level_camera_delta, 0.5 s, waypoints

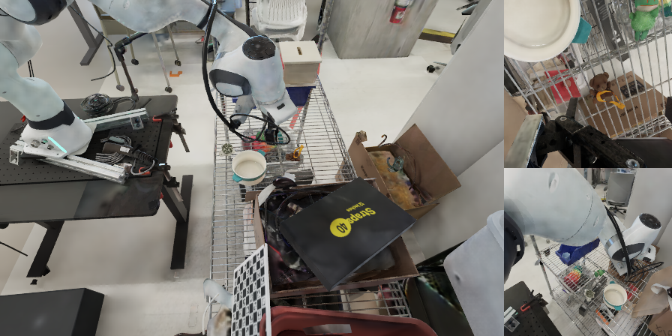R 89 595 576, 22 95 20, 25 -26 93, 88. Camera 754, 0 81 58, 100 0 0

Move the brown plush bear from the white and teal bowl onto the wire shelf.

done
